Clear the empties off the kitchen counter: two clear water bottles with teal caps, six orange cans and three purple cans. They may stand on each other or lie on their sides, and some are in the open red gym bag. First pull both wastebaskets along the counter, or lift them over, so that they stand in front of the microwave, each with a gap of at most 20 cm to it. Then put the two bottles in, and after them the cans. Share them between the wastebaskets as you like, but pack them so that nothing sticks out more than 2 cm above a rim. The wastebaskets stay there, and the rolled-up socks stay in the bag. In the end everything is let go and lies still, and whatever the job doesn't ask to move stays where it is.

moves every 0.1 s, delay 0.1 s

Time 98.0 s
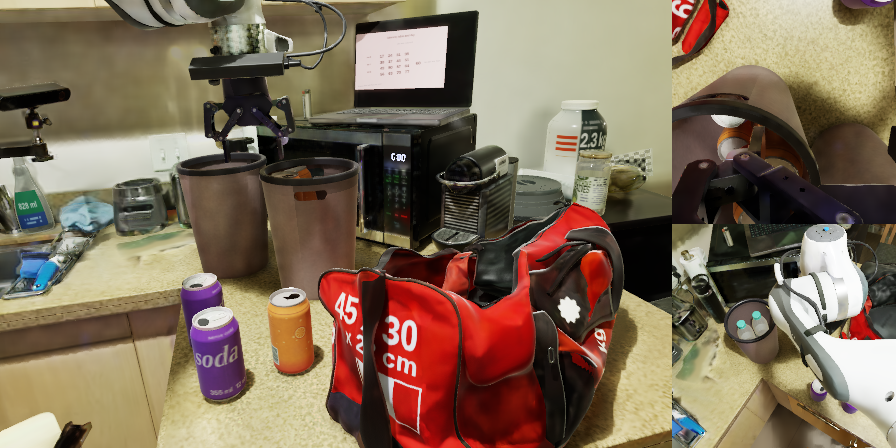C520 R463543437500600505400500497089e405459330

R468539457498501501500
R470544461498502500500
R472546465
R477543471500502499500
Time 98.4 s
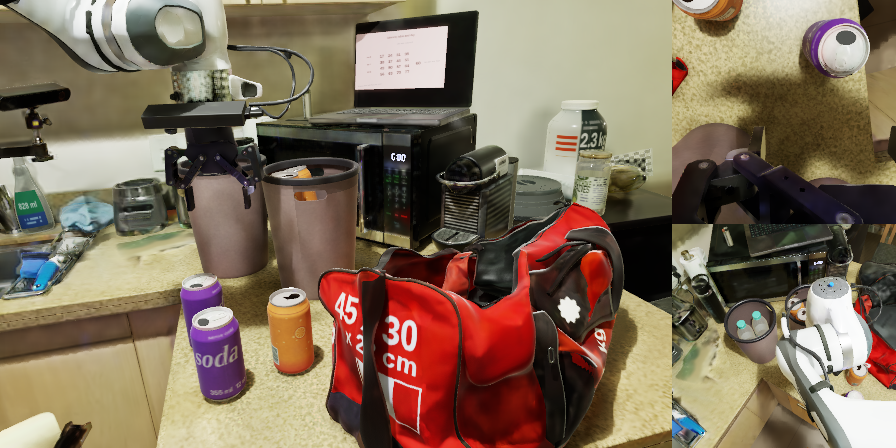C520 R450560419498600501400498499089e396459318

R480539474500503499500
R487526483
R491518489500501499500
R496507496
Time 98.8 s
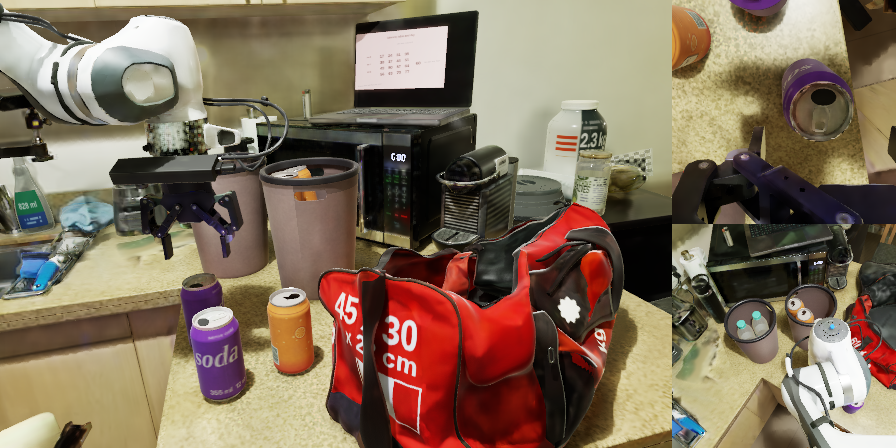C520 R443575409499600500400499502089e392459313

R498502499
hold
hold
hold
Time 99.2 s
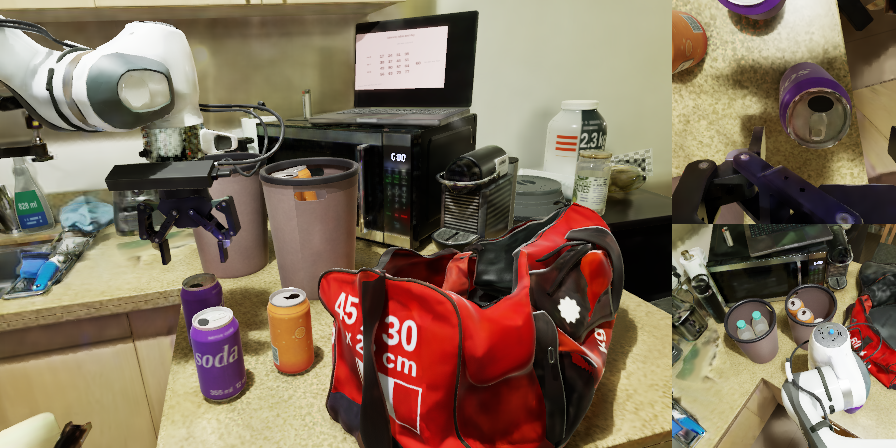C520 R442575409500600500400500502089e392459313

hold
R500509500
R501519499
R501529500
R501531501
R501524502
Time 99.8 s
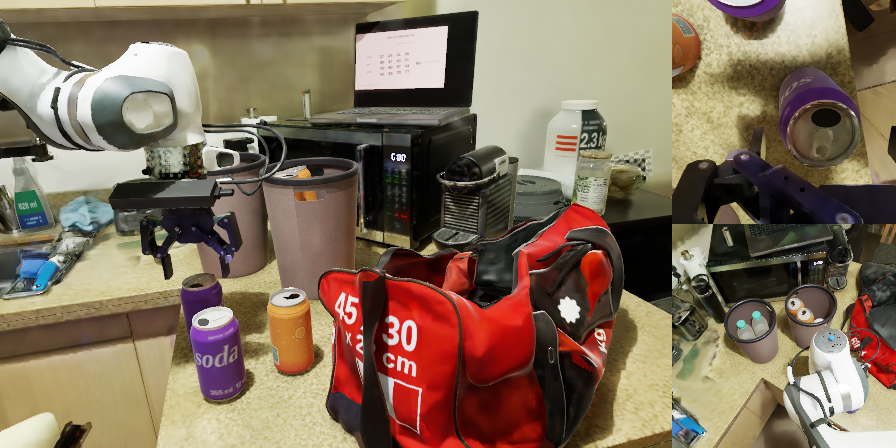C520 R442583408499600500400499502089e394459316

R501518501
R502508501500500500460
R501503501500500500460
R501500501500500500460
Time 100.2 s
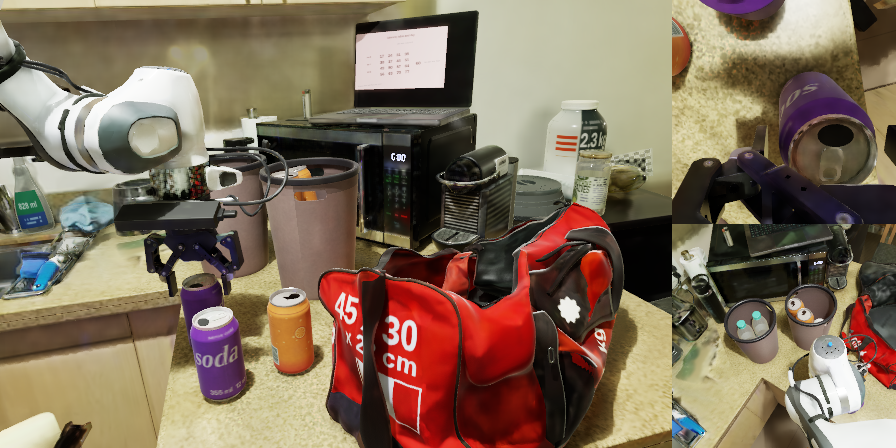C520 R442589408499600500400499503080e397458320

R500501501500500500466
R500501500500500500475
R500502500499500500481
R500501500499500500481
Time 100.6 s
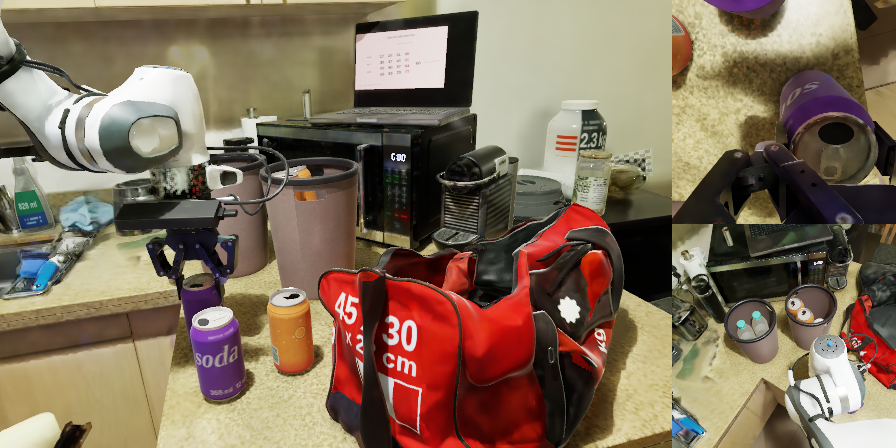C520 R442589409499600501400499503059e397458320

R500491500500500500481
R500480500
R500460501
R499449502
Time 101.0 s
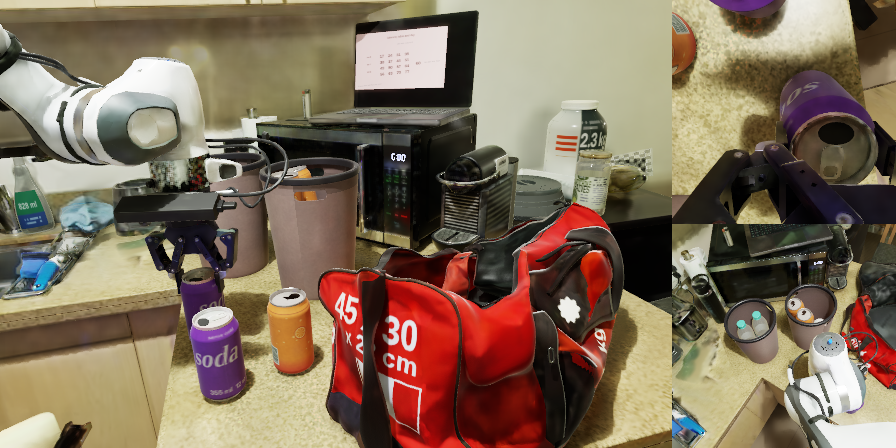C520 R443584409500600501400500503059e395459318

R498450510
R497457517
R496456529501501500490
R496450535
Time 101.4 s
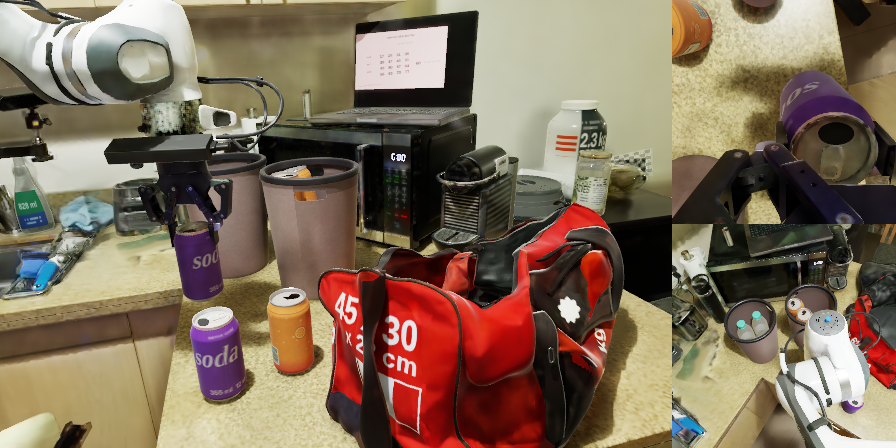C520 R442565414500600501400500503059e391459313

R495447540501501500490
R496449540501501500490
R496452542501500501490
R495452542499498501490
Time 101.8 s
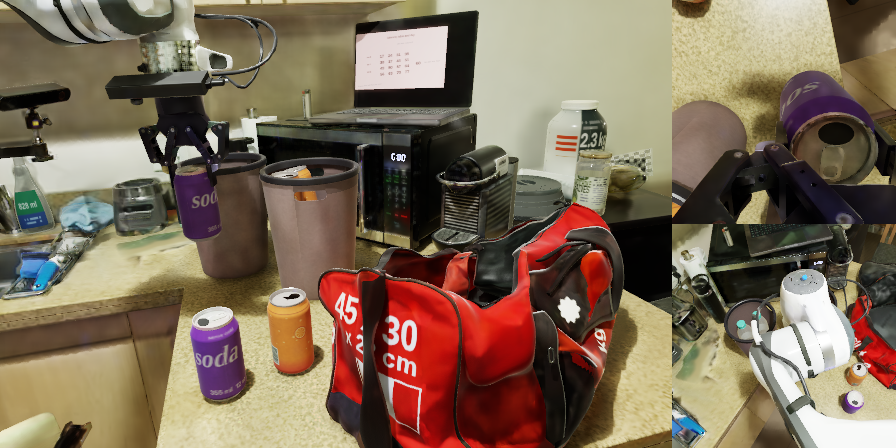C520 R440545430500600504400500504059e395459319

R496453545498496502490
R497454547497495502490
R496461549497496502490
R496465551497497501490
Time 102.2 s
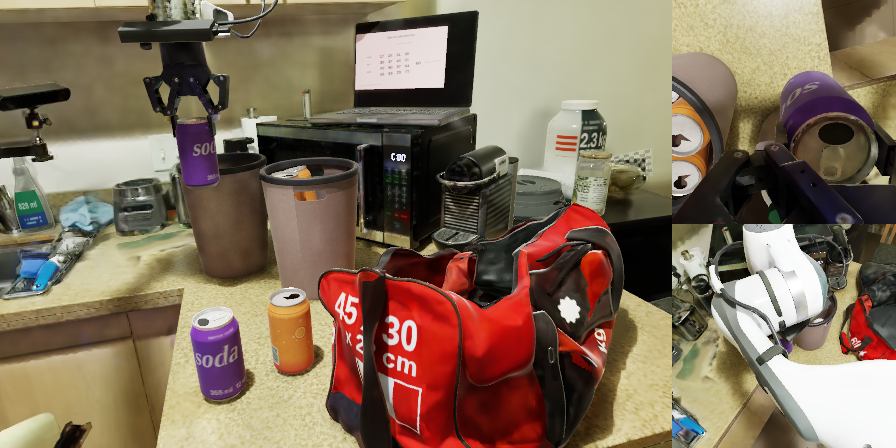C520 R437525451497600502400497497059e405461336

R497478553498500500490
R497487553498503499490
R497497549499505498490
R497501545500506497490
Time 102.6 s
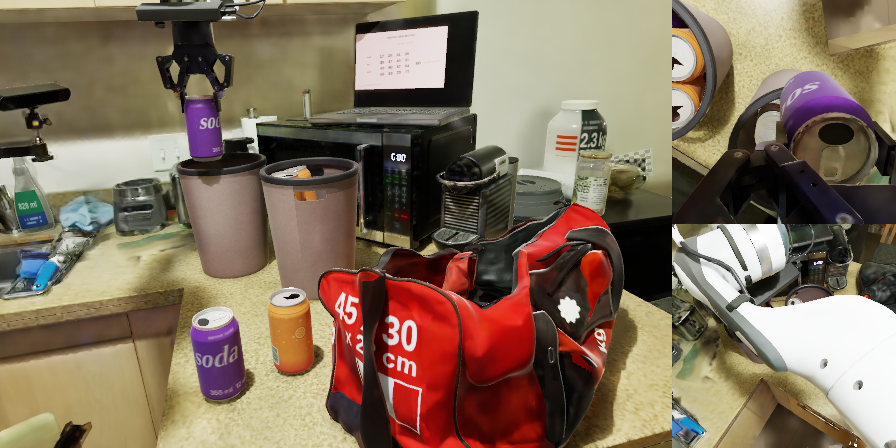C520 R435520470497600500400497499059e414467353

R498500531500505497490
R499499521500504498490
R500497509
R501497502
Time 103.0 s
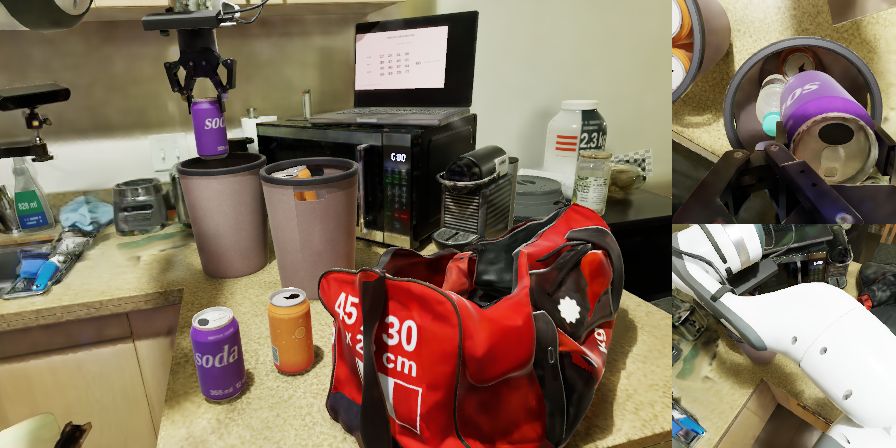C520 R434522483499600500400499506059e417475366

R500497498
R500497499
R500497499
R500497499
R500498499
hold
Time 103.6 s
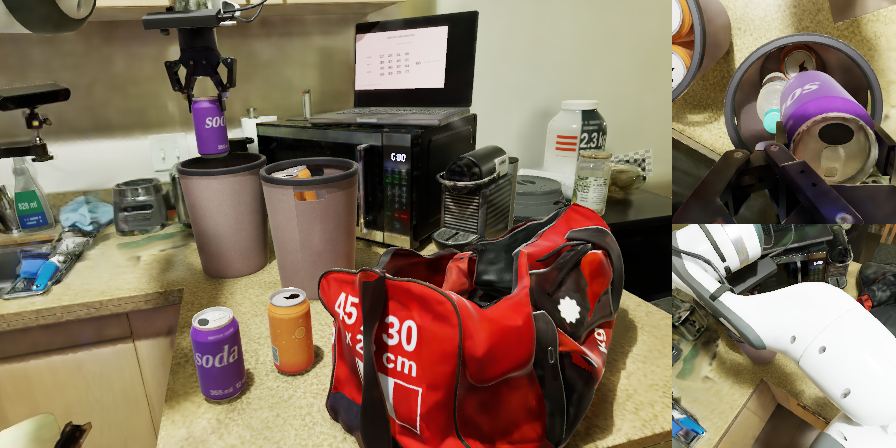C520 R434521483500600500400500506059e417475367

hold
hold
R500511499
R500522497
R499534497
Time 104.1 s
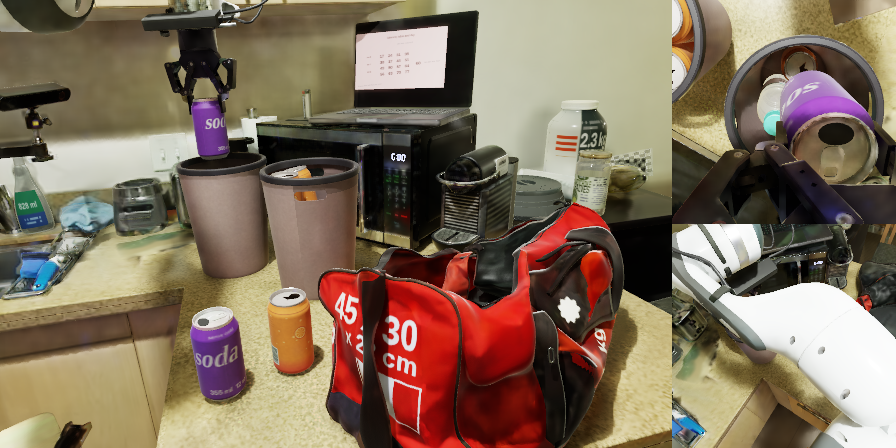C520 R434525482500600500400500506059e417474366

R499537496
R499537496
R499537497
R499536497
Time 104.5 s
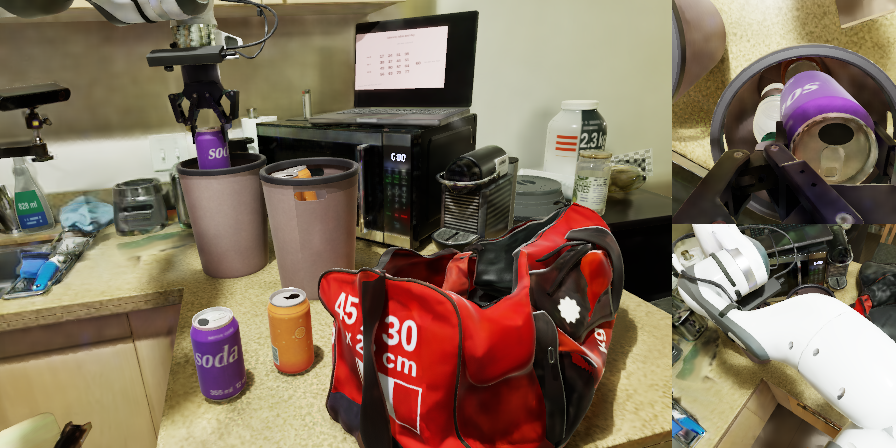C520 R434541481500600500400500506059e417472362

R499536497
R499532497
R499527497
R499519498
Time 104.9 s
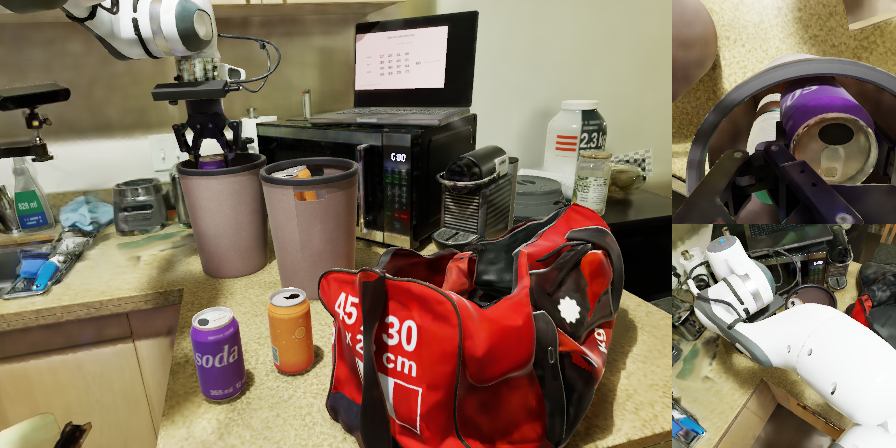C520 R434553480500600500400500506059e417472362

R499515498
R500507499500500501515
R500503500500500501515
R500501500500500500515
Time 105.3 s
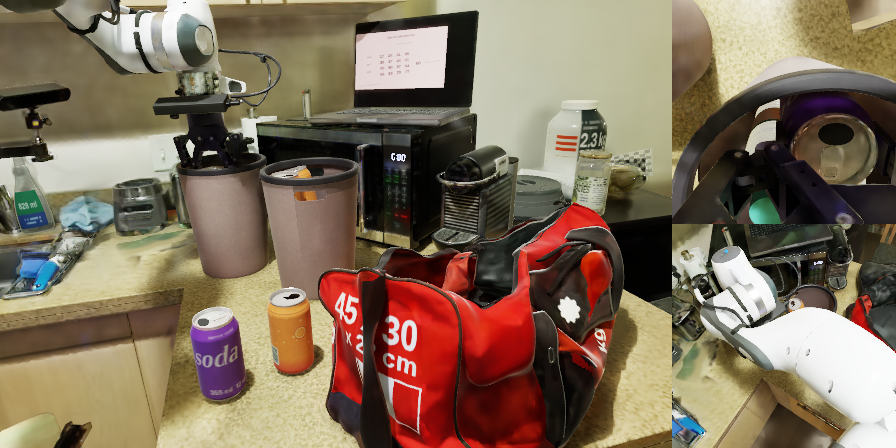C520 R434558479500600500400500506063e417472361

R499500501500500500507
hold
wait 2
R500490501
R500480501
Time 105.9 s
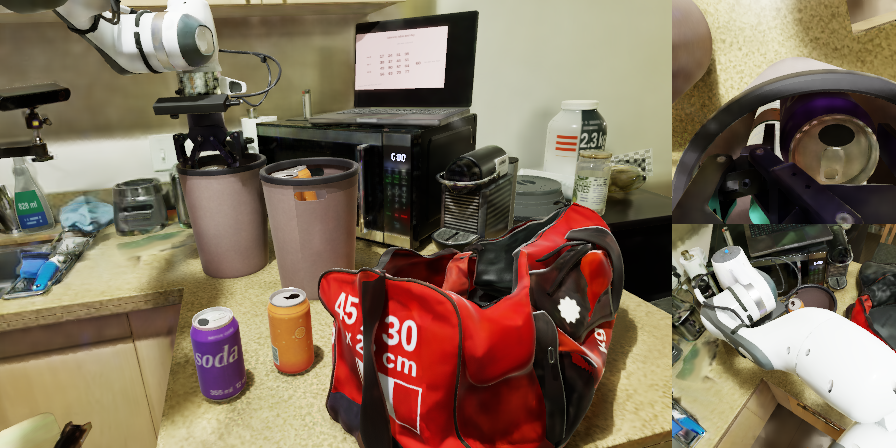C520 R434558479500600500400500506074e417472361

R500464502
R500457503
R501461502499499500514
R502470501499499501514
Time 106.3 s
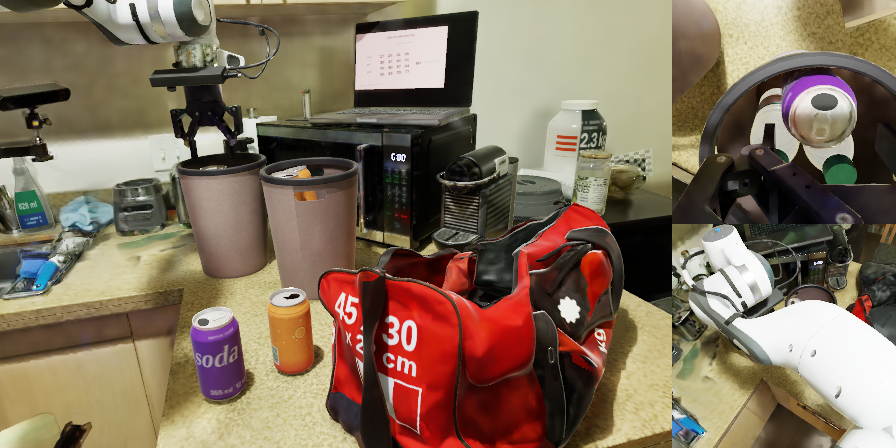C520 R434543480500600500400500506076e417471361

R507483493500499500511
R512488484
R519496466500495500500
R523501457500491500500
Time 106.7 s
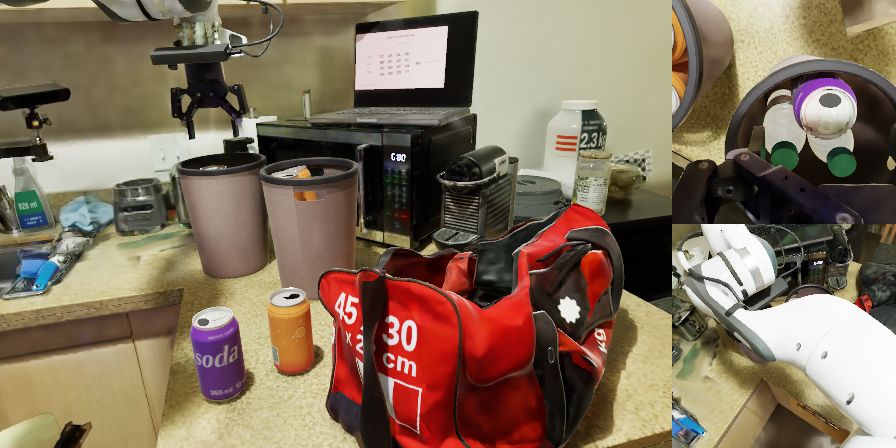C520 R439536474500600499400500502089e416469356

R528508448501489500500
R528510445502487499500
R528513442501486499500
R526514442500485499500
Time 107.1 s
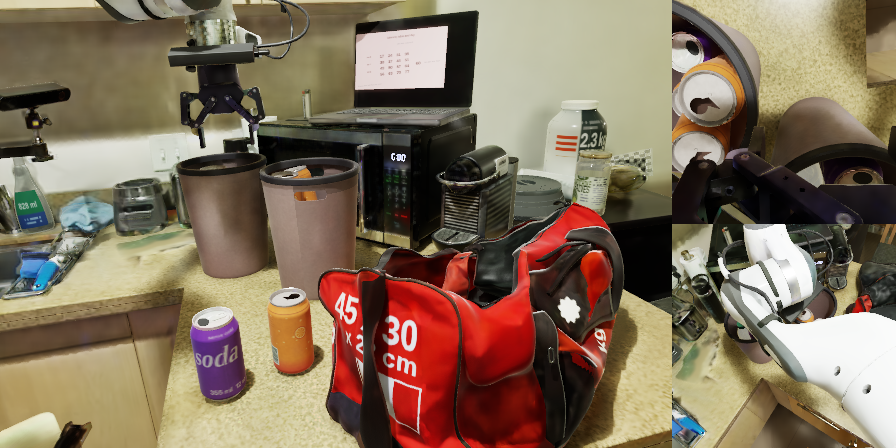C520 R450539455501600500401501487089e411462342

R524517444500483499500
R523519444500481498500
R521524444499480498500
R520527445498481498500
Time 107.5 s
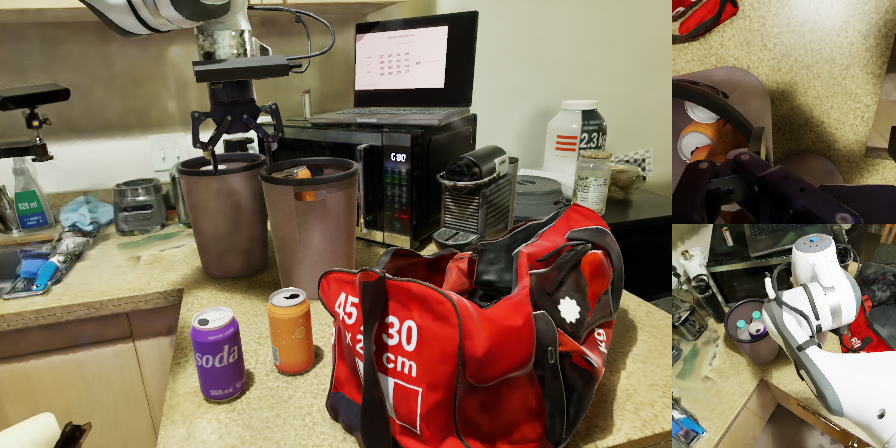C520 R461545432503600498408502462089e404459329

R521532448498483498500
R522535450498485498500
R521539454498488499500
R522541456498491500500
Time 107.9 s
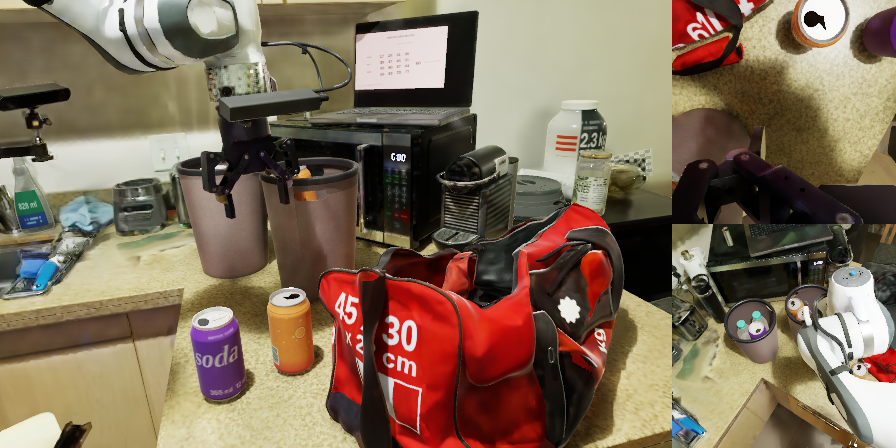C520 R470559411505600496419502441089e400458321

R519537463499492500500
R517532469499493500500
R511522480499495500500
R508516486
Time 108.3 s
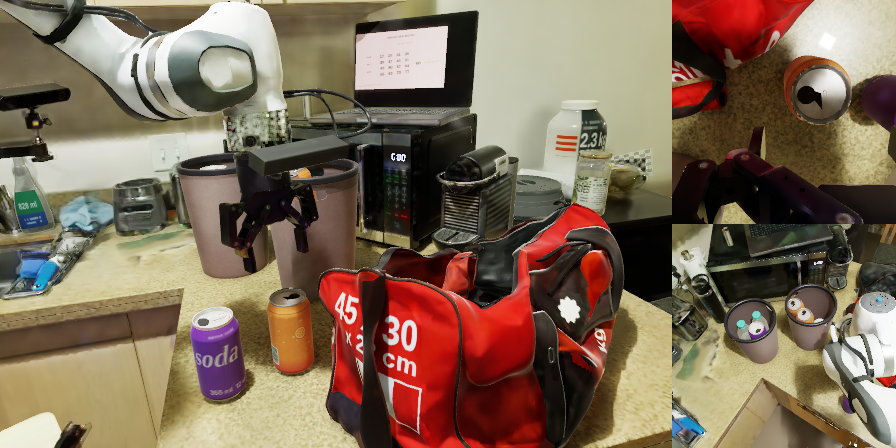C520 R478573396505600494426500432089e401458319

R504507494
R501503498
hold
hold
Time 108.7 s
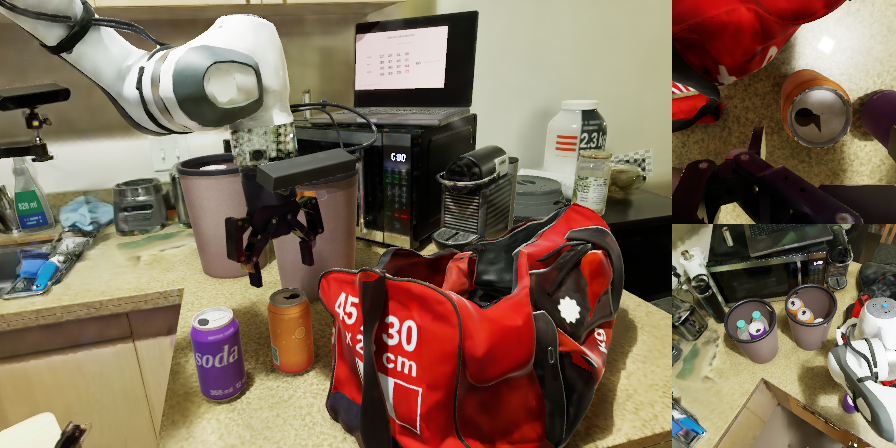C520 R479576394505600494427500432089e402458321

hold
R500510499
R500519498
R501529498
R503529498
R503523498
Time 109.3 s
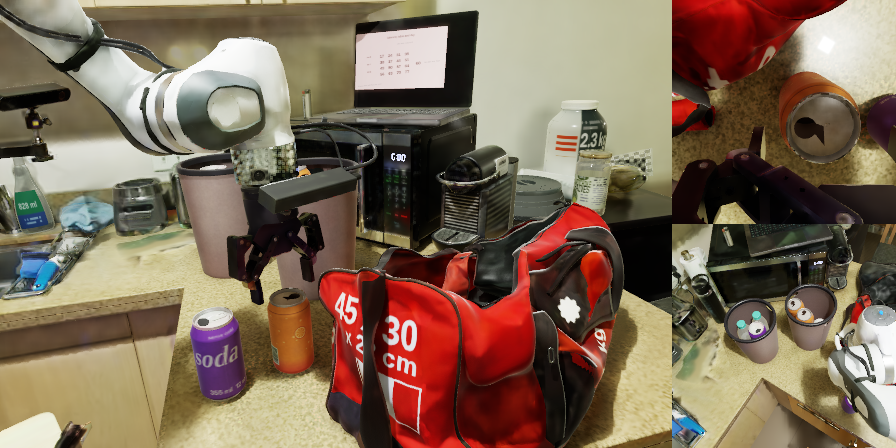C520 R479584393505600493427499431089e405458323

R502517499
R501507499500500500460
R501503499500500500460
R501500499500500500460
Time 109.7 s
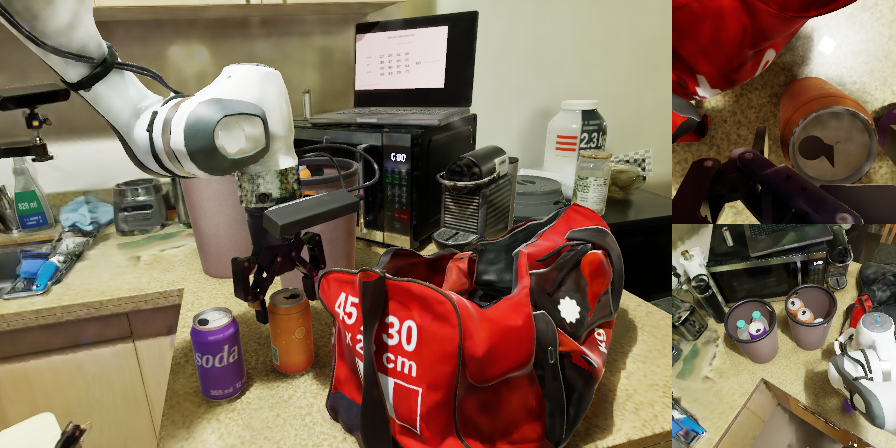C520 R480590393505600493427499431080e408459326

R500500499500500500464
R500500500500500500473
R500500499500500500481
R500500499500500500481
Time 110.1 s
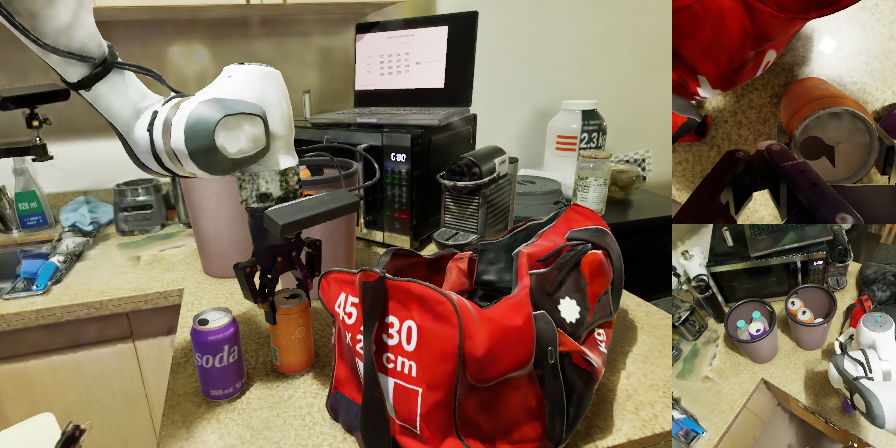C520 R480590393505600493427499431058e407459325

R500489499500500500481
R500478499
R499458501
R497447502500501500490
R495444510500504501490
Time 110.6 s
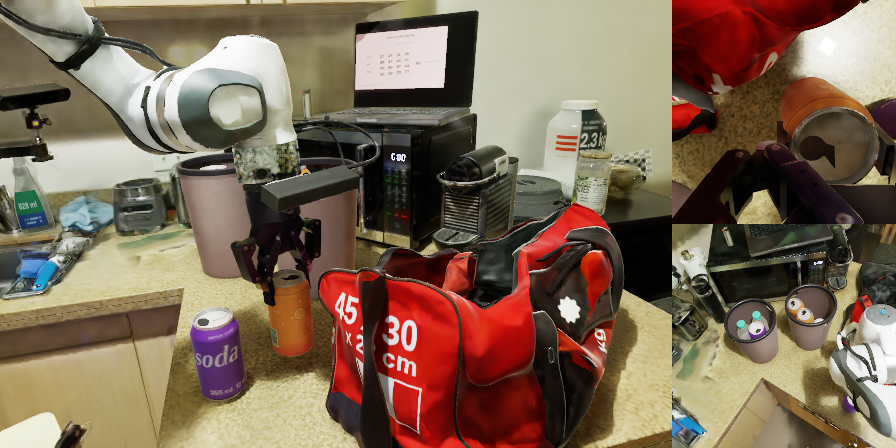C520 R480576393506600494427500432058e403458321

R494447516500507501490
R497447525499508501490
R501443529499508500490
R503441533499508500490
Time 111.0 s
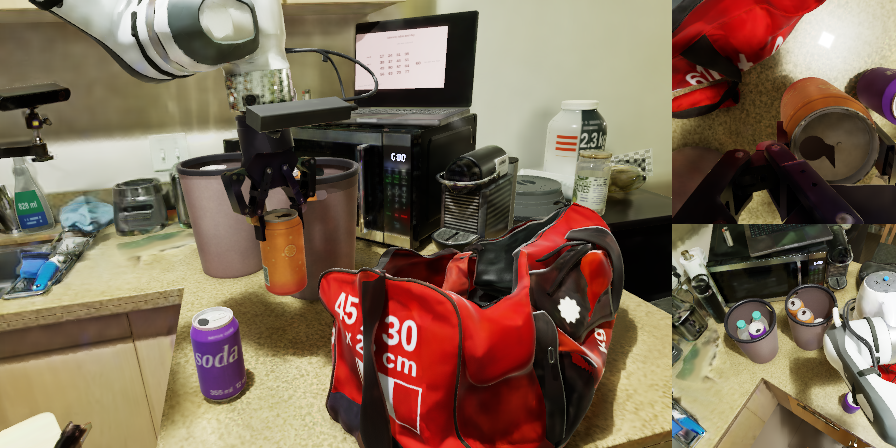C520 R479553401505600493420500440058e400458319

R505445535499507501490
R507449537500507501490
R509449539501507500490
R510454543502507499490
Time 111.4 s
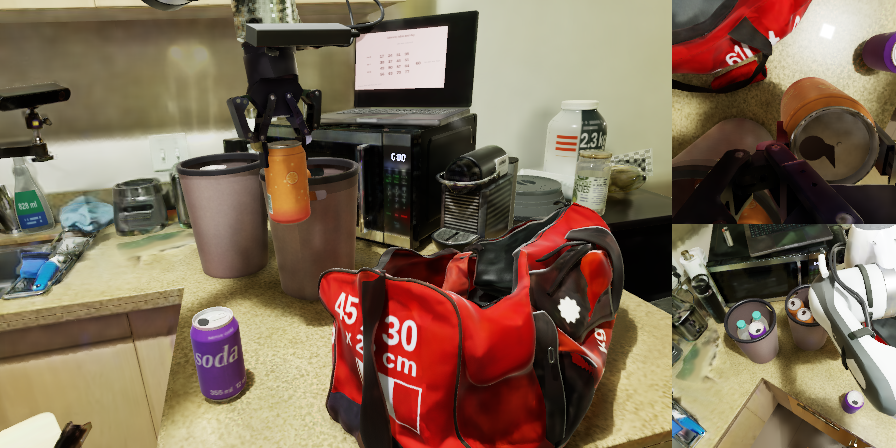C520 R482534414505600493415501448058e405459325

R510460545502507500490
R511476545500508500490
R511486545499508501490
R509497546498508501490
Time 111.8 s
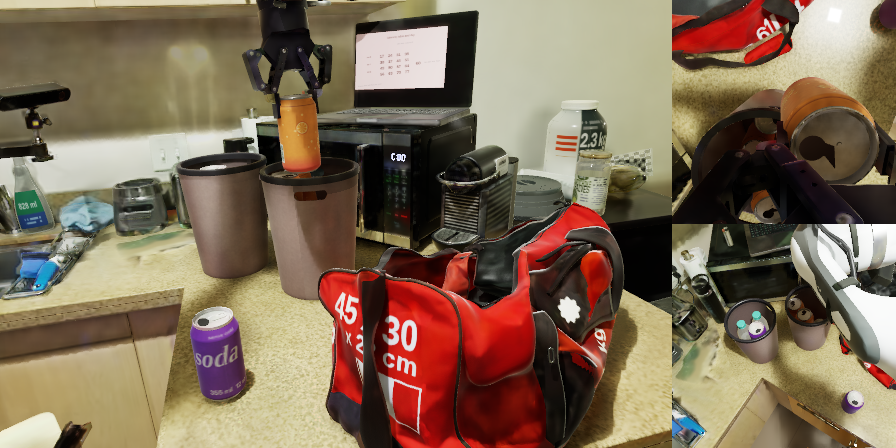C520 R486521432505600495410502457058e414462337

R508501544498508502490
R506503533498506502490
R504501524499504501490
R501498510
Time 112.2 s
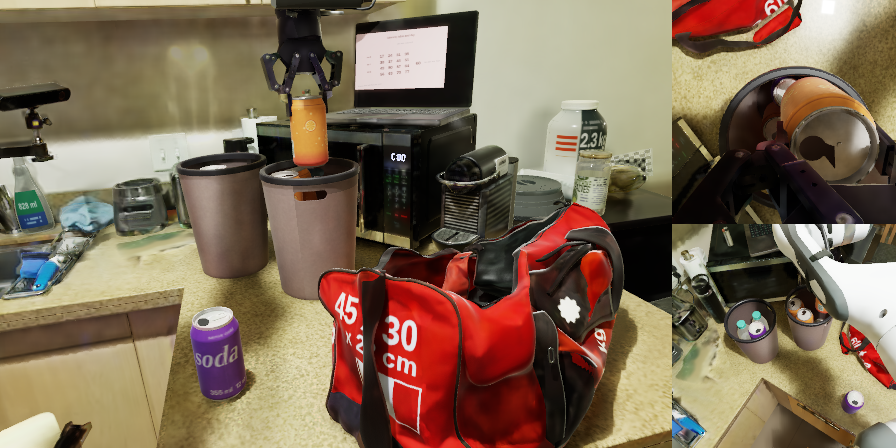C520 R489522448502600492406499466058e425469352

R499497503
R498499500
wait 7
R499511499
R498522499
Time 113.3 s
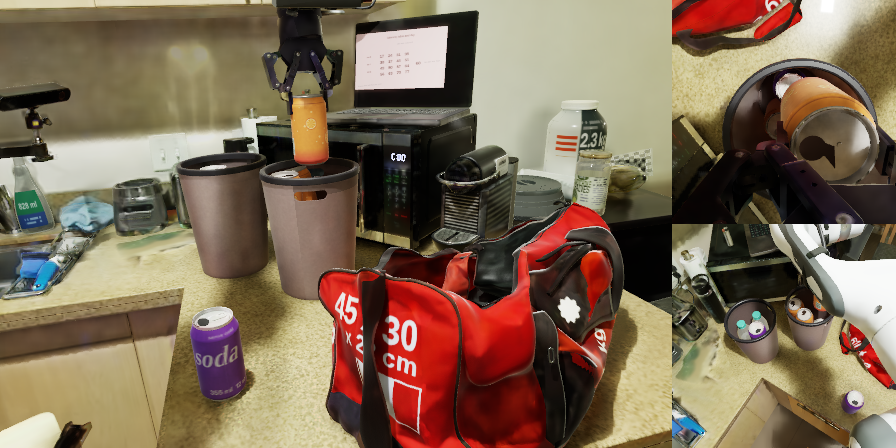C520 R488522449502600492406499467058e426470354

R499534500500500499490
R499536501
R500537500
R500536500
